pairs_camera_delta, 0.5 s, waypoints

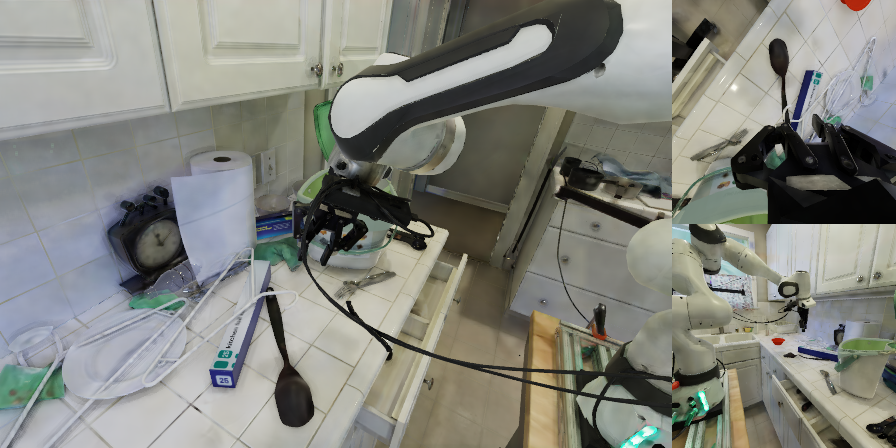R -41 59 588, -39 83 40, -90 -25 -35, 42. Camera 586, 7 -86 -50

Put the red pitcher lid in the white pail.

position x=-27 y=+56 z=-44 rotation rx=-0.7 ry=-1.6 rz=+1.8 grip=-1
